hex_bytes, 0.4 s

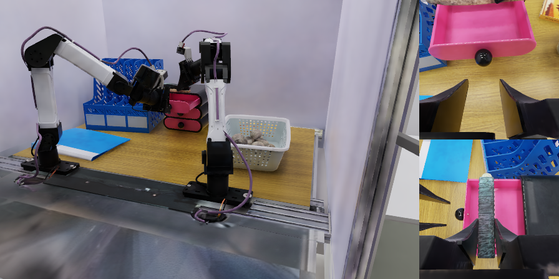R -124 265 1296, -85 45 26, 29 1 96, 24. L -186 338 1202, 36 34 87, 92 2 -38, 51. Camera 493, 0 36 93, 100 0 0

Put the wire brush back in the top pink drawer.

800800800800800800FFF7FB8037FB800800800683
